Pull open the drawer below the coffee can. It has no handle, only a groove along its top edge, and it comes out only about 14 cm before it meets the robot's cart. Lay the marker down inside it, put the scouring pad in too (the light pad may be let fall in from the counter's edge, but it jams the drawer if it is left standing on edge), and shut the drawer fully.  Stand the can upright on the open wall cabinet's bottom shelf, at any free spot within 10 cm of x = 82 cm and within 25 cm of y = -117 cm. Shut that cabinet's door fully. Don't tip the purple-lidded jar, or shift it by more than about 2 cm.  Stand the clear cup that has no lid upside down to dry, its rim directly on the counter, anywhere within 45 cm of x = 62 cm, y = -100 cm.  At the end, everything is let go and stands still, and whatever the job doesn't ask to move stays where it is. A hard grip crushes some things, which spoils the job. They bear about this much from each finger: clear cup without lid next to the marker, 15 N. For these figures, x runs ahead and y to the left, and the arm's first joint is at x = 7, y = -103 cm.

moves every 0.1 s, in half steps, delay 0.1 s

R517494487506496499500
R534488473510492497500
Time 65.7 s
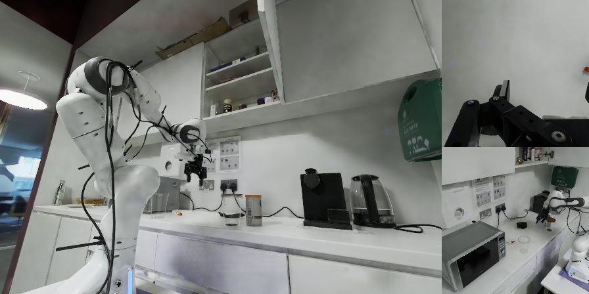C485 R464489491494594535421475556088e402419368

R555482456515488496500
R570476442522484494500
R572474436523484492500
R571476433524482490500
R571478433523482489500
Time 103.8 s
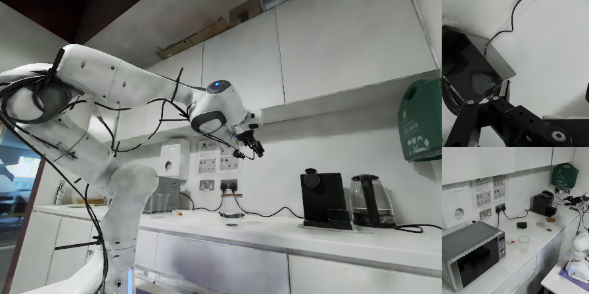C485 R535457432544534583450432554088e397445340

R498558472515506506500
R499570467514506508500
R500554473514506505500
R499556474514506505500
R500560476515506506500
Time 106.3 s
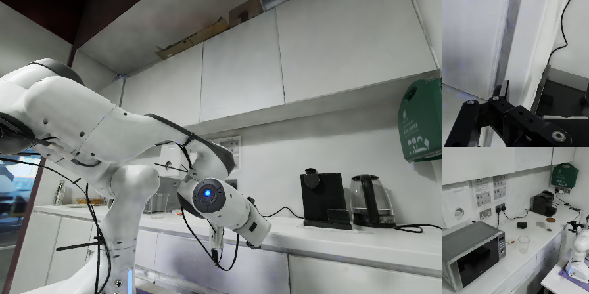C485 R532527415545529585497406533088e404459329

R512586504511508513500
R512570507509508509500
R516562509510508507500
R516552509509506504500
R516548509509506504500
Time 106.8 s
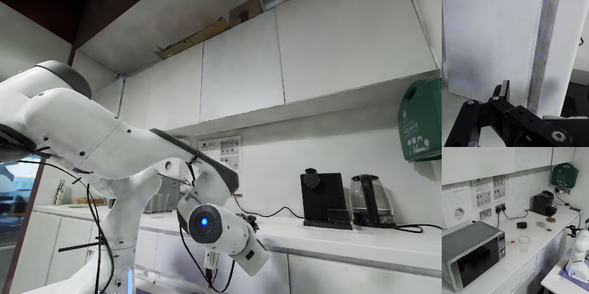C485 R531541415545530584507405529088e410463327

R517542507508506503500
R517536507506506502500
R516530509507506500500
R516526509506506499500
R516526509506506499500
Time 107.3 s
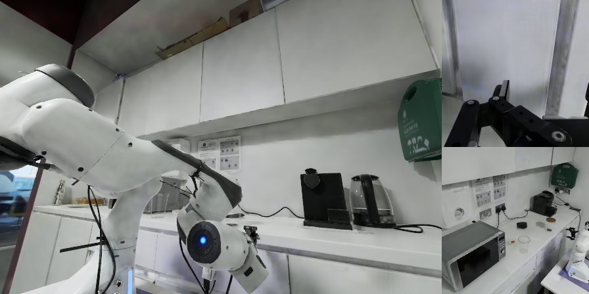C485 R531548415545529585512404526088e412467325

R516524509504506501500
R516524509504504501500
R516520509
R517516507
R517512507
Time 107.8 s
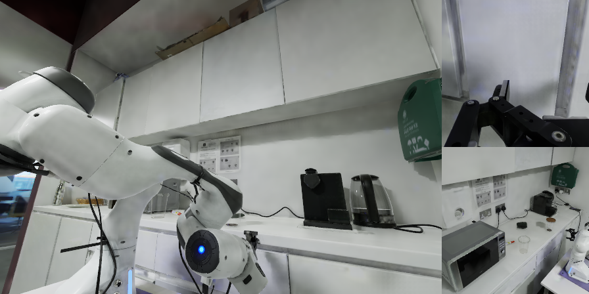C485 R531551415545528585515404524088e414469325

R514508508
R514508508
R514508508
R514508508
R511504505
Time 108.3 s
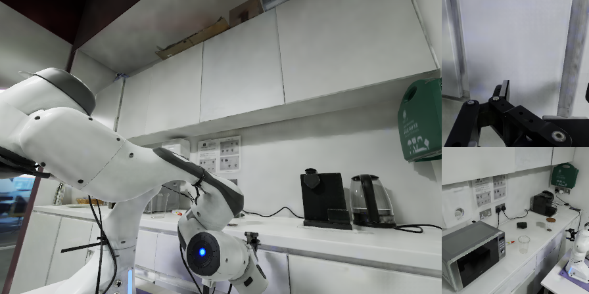C485 R532552415546528584514404524088e414470324

R508502503
hold
hold
R497498498
R497498498
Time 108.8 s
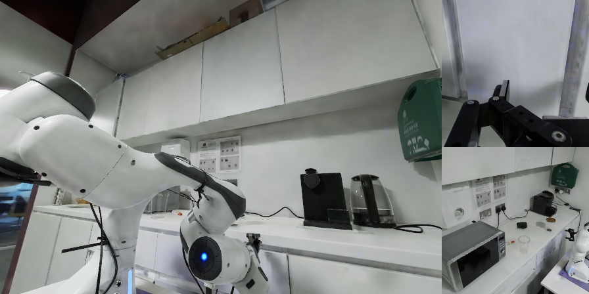C485 R533552416547527584513404523088e416473323

R497498498
R497498498
R497498498
R497498498
R497498498
R497498498
R501508508
R507516520
R514524532
R518532543
R520532544
R523528539
R524522532
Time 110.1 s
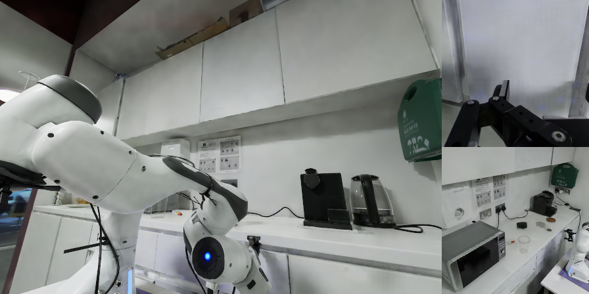C485 R534555420546529584514404525088e420475323

R523520526
R521518523
R521520523
R515524516
R512530511
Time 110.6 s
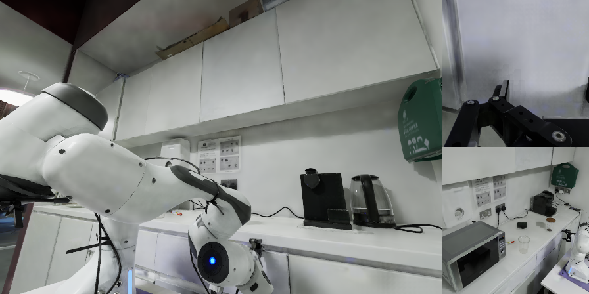C485 R536558424546529584514404525088e424480322

R506536499
R498546489
R493546480
R487546471
R482546460
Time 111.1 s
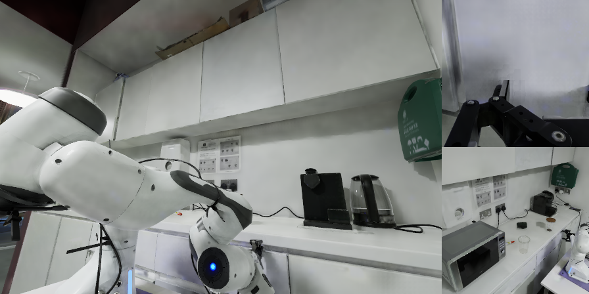C485 R537558424546526585513403523088e424483322

R477546454
R473546446495502504500
R470546439492502504500
R467546434488502506500
R463546431487500508500
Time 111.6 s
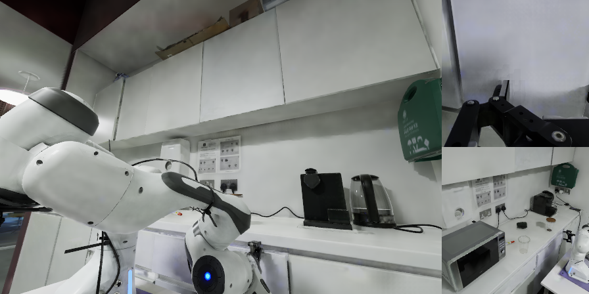C485 R535558421547523585511403520088e420482322

R463546428486500509500
R461546427486500509500
R461546427485500511500
R461546427485500511500
R461546427485500511500
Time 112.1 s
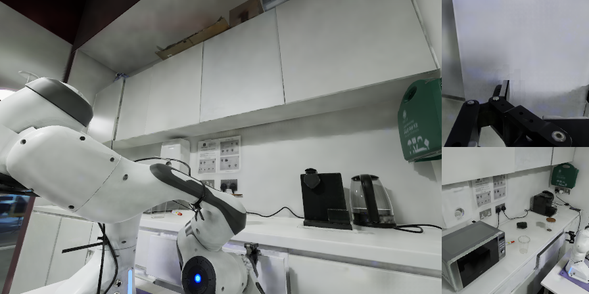C485 R531558414548525584512403522088e415476323

R461546427485500511500
R460546429485500511500
R460546429483500513500
R460546429483500513500
R460544429483500513500
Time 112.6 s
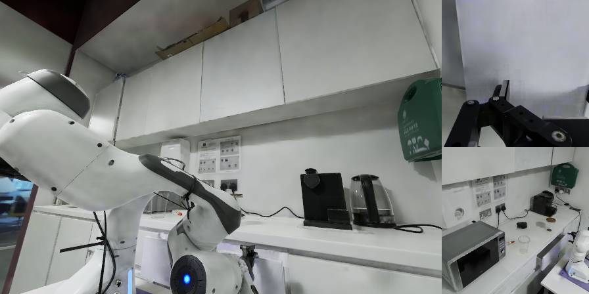C485 R527558407547527584512404524088e410470325

R460544429485500514500
R459544428484500515500
R459544428484500515500
R459544428484500515500
R459544428484500515500
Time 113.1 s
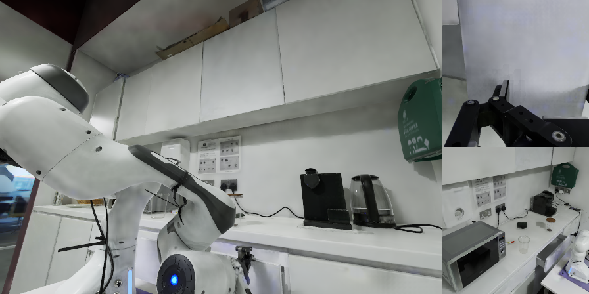C485 R524558400547530583513405527088e406464327

R459544428484500515500
R459544428484498515500
R459544428483498517500
R469530448484498515500
R481516469485500514500
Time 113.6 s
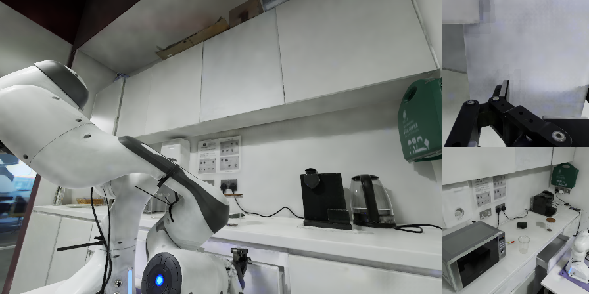C485 R520558393547532582514405529088e403459330

R491504489487500515500
R498490503489500515500
R497490508492498511500
R496492509496498509500
R492500507497500508500
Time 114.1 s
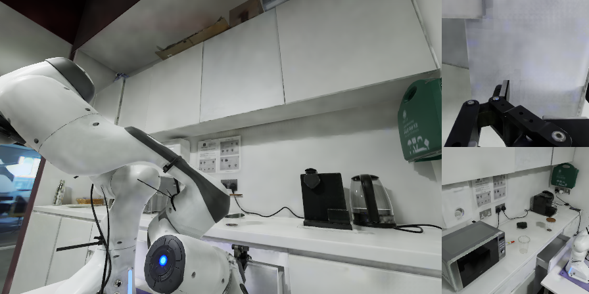C485 R520557392546538580517408534088e404455332

R492502504499500509500
R494502505500500507500
R495502504500500507500
R495500504
R496500502
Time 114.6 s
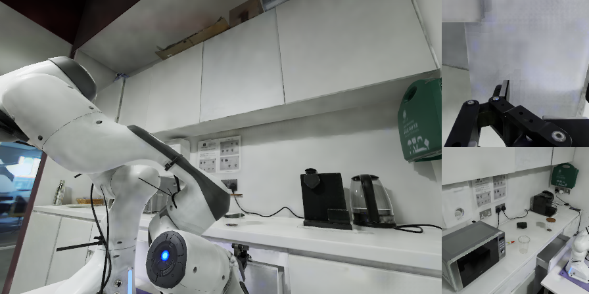C485 R520557392545539580519408534088e404453332

hold
hold
hold
hold
hold
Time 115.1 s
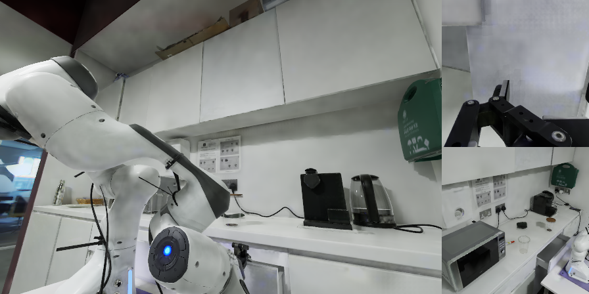C485 R519557392544541580520409535088e404452333

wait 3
R498482496
R495462489
R489432482
R480408476
R475384484502496501465
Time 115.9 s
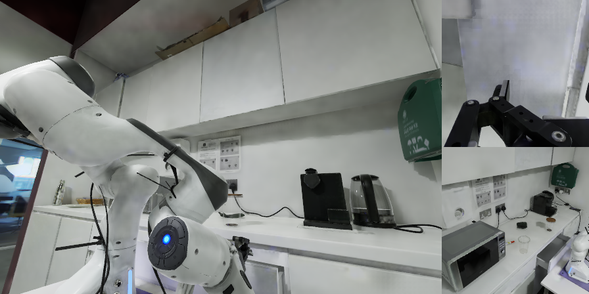C485 R520551391546540579519408535088e400450335

R471370496499494502465
R461374533494484498468
R451384568490474493478
R442398594488464489488
R438404606486460485500
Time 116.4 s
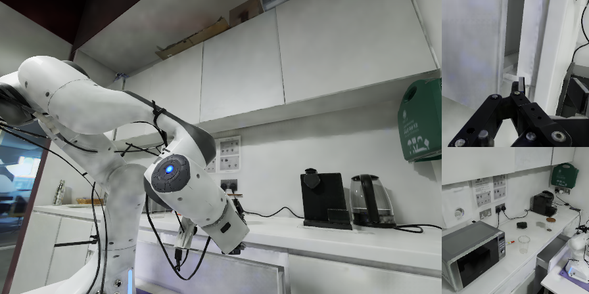C485 R515527393541542581512410541054e387440349

R438408608486458482500
R437404610487456481500
R439400611488456479500
R438398613488454476500
R440408602490458476500
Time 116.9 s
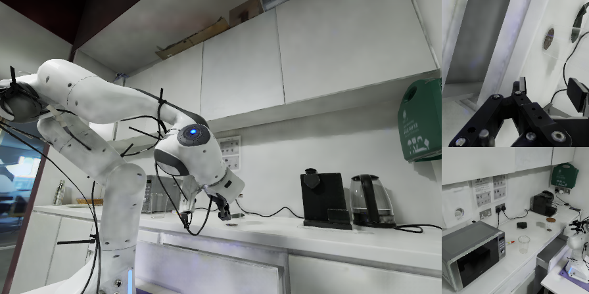C485 R505512413523550583491416553053e378437358

R443418595493462480500e462538495
R447428583496466482500e471534492
R448434581495466484500
R449436584495464484500
R450438585496464485500
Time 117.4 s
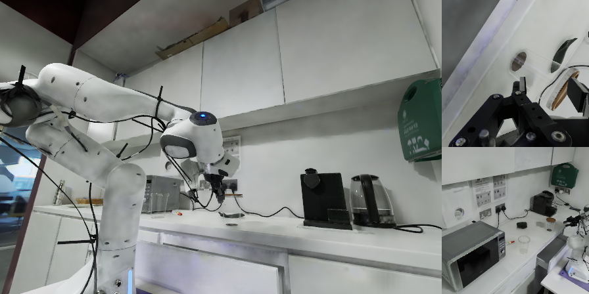C485 R497501429511557581469424557053e373440359

R450438589496464485500
R448438591496462485500
R448442586498464486500
R446442587497464488500
R446442587497462488500
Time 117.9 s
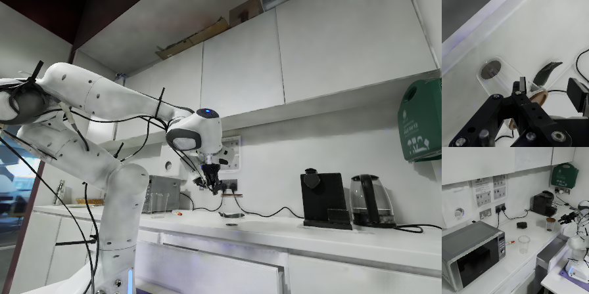C485 R490494443501564577450434556053e376442355

R450444582497464488500
R450444585495462489500
R448446588495462489500e558474485
R453450582495464489500e555468493
R453456585494464491500
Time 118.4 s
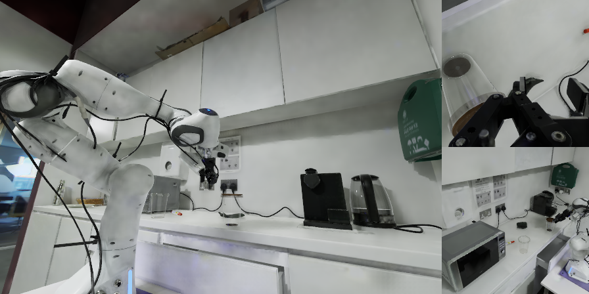C485 R482489457493570571434444549053e382441351

R454462587493462490500
R459466584493464492500
R457468590493460490500
R458470595491460489500
R462472589493462490500
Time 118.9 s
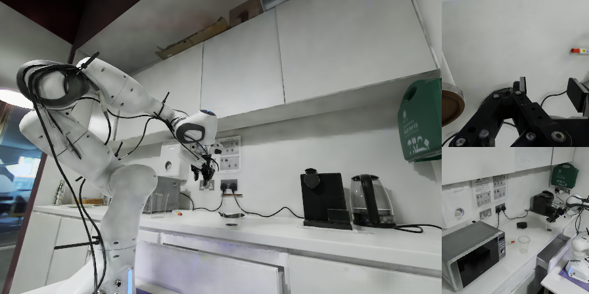C485 R474486470487577563421453540053e392435351

R463476592492460487500
R462480596492458487500
R467482590494462488500
R464486593492460487500
R462490596492458487500
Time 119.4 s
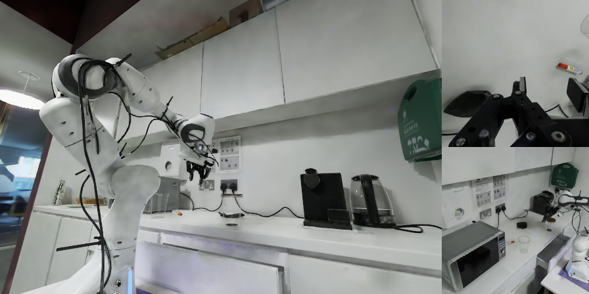C485 R466485484482583553411463527053e403426357

R467490590492462487500
R464494593492460487500
R464498597491458486500
R467500590491462486500
R464504593489460485500
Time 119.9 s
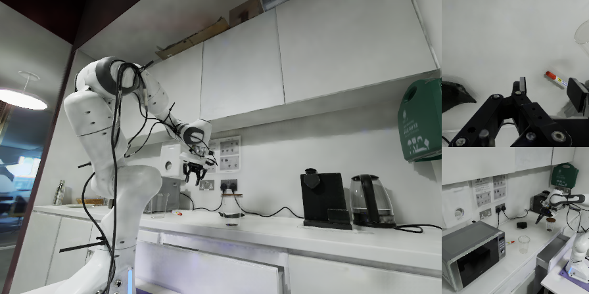C485 R459486498480588542405472512053e411418368

R463508594489458485500
R467506590491460486500
R464510593491460486500
R463514594489460485500
R464514590491460486500
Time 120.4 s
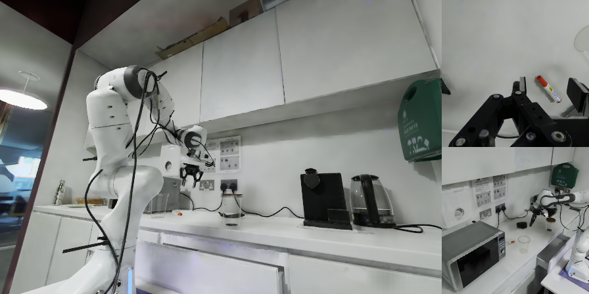C485 R453490512481593530402482495053e417412383

R462518593489460487500
R460522595489460487500
R463522592489460487500
R460528592487460488500
R459530594487460488500
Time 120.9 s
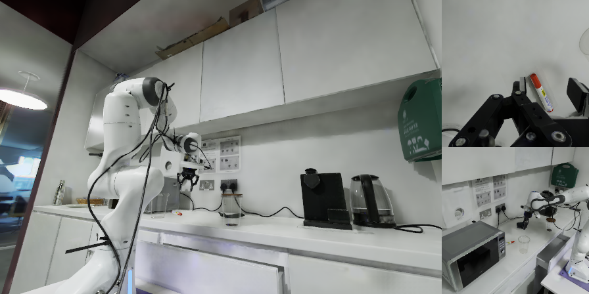C485 R446496526486597520403491477053e420410400

R458532591487460488500
R457536590485460489500
R456538587484460488500
R458536581484462491500
R466524564488468493500
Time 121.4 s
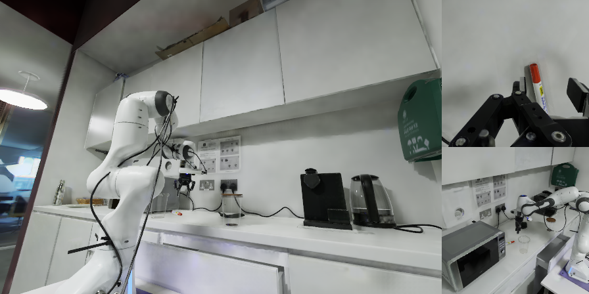C485 R440505540493599510409498460053e422411418

R470518555488472496500
R474510546489474495500
R475506541491476496500
R475504538490478497500
R474504533491480499500
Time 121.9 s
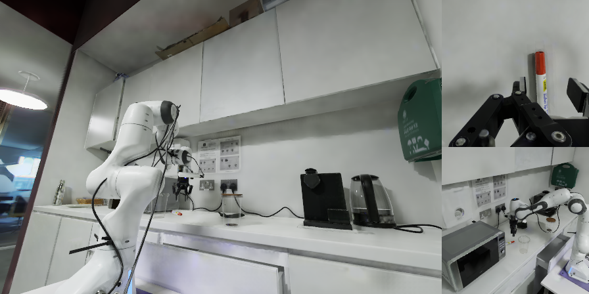C485 R437511549498600505414500450053e422414431

R477502528491480499500
R478500523493482500500
R479498522493482500500
R479498519493484500500
R479498519493484500500
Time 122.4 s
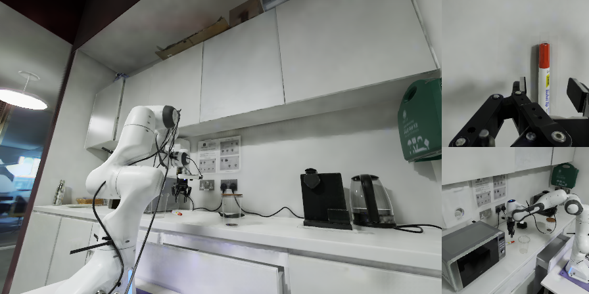C485 R435513553500600502417501445053e422417436

R479494515494486501500
R482492511494486501500
R484490505495488504500
R485488504495488504500
R485488504495490504500
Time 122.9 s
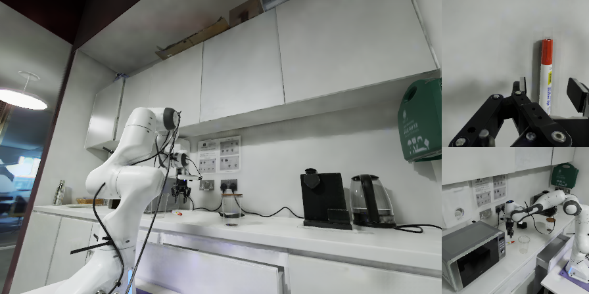C485 R434514555501600501418502443053e422418438

R485488504495490504500
R485490504498492503500
R488494503498494503500
R492498501
R494500501
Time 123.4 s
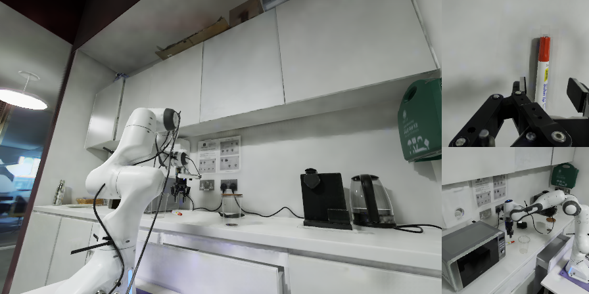C485 R433513555501600499421500439053e422418439

hold
hold
hold
hold
hold
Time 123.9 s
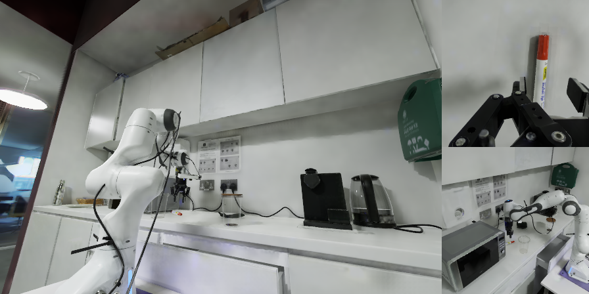C485 R432513555500600499421499439053e422418440

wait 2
R497520498
R493538500
R493560500
R493570502
R494570505506498499500
R495556504
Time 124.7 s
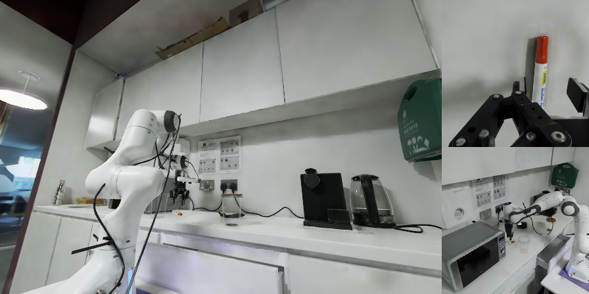C485 R431519555499600497421498439053e422420442

R496546502
R499536502
R499530502
R499528502
R499526502
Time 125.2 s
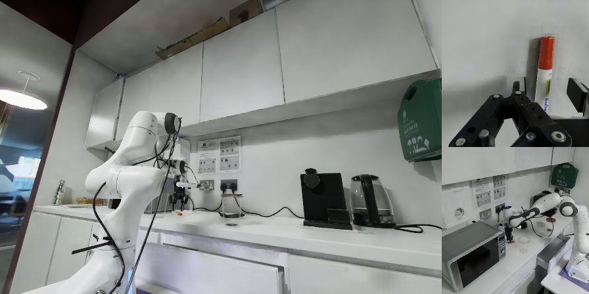C485 R431527555500600497421498438053e422421444

R499526502
R499526502
R499524502
R499518502504500501460
R499512502504500501460
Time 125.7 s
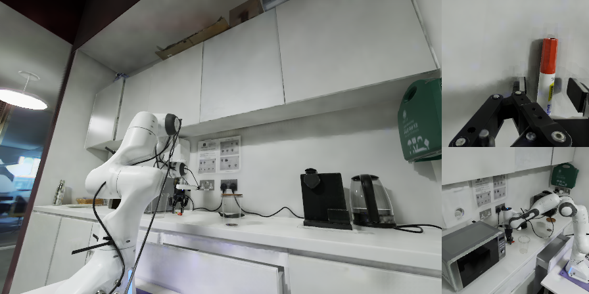C485 R431530555500600497421498438051e422422445

R499508502506500499460
R500506503506500499461
R500506503506500499471
R500506500503500500481
R500506497503500500483
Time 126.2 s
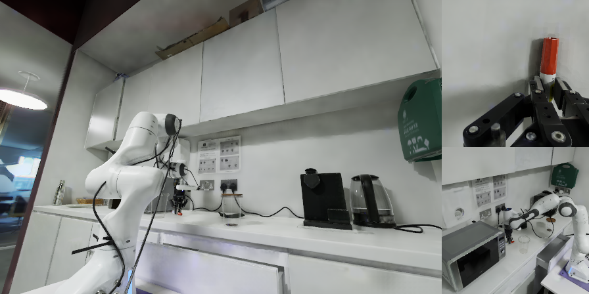C485 R431531556500600498421498438018e422422446

R500506497503500500483
R498506496501500498483
R499506494
R499506494
R499506494
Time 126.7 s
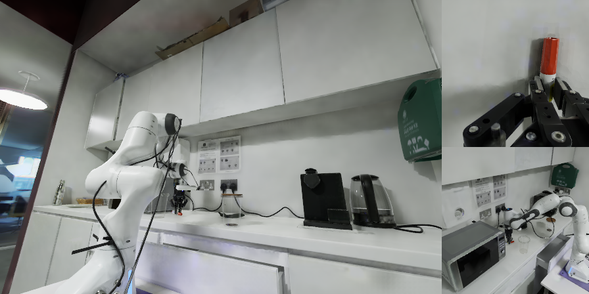C485 R431531556500600500421500438017e422421445

R499506494
R499506494
R499506494
R499506494
R499506494
R499506494
R499506494
R499506494
R499506494
R499504494
R499506494
R499506494
R499506494
R499504494
R499484494
R499464494
R511436481497508500490
R526406464497516500490
R542396446497526500490
R553400430498534499490
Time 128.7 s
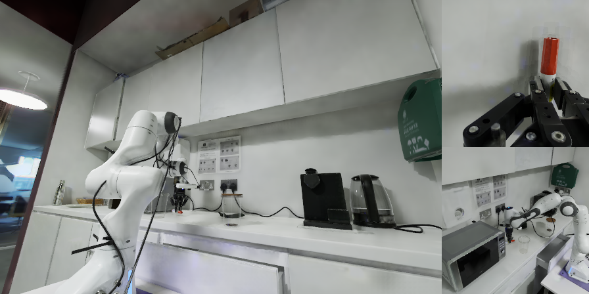C485 R432526555500600500420500440017e422420442

R558412421497540500490
R540436435497532500490
R540442435497532500490
R539442432497534500490
R547436425497538500490
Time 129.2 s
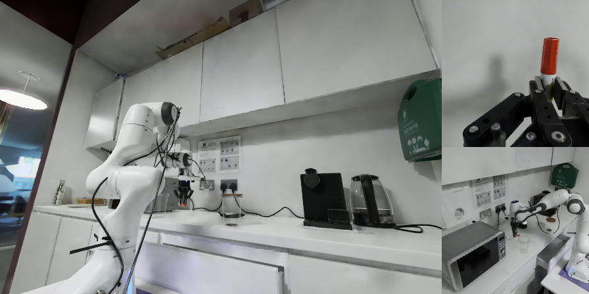C485 R441516545500600500410500456017e423415431

R538444441497530500490
R538442434497532500490
R539442427497536500490
R542442422497538500490
R545442411498542499490
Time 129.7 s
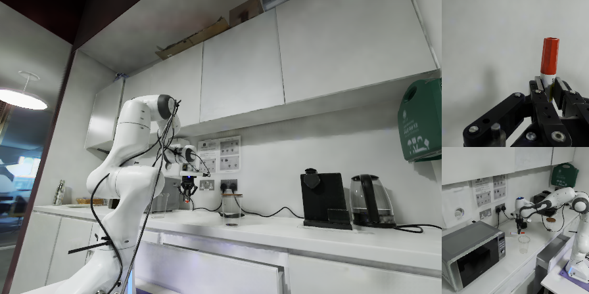C485 R448510534499600500404499473017e423412421

R542444405498544499490
R537450406498542499490
R530456401497542498490
R528460397497542498490
R525464402497540498490
